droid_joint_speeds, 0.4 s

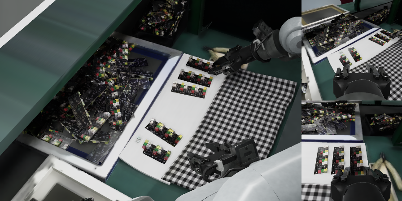R joints 81 -53 -152 117 39 -29 18, 370 -303 18, 69 3 -72, 7 -100 3, 39. L joints -20 -39 123 -136 -66 -15 -58, 272 73 127, 62 -46 -64, -59 -81 1, 53. Camera 149 550 889, 30 -56 -77, -88 -47 0

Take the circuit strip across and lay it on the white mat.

[0.01, -0.01, -0.01, 0.00, 0.01, 0.00, 0.03, 0.40, 0.00, 0.00, 0.00, 0.00, 0.00, 0.00, 0.00, 0.40]
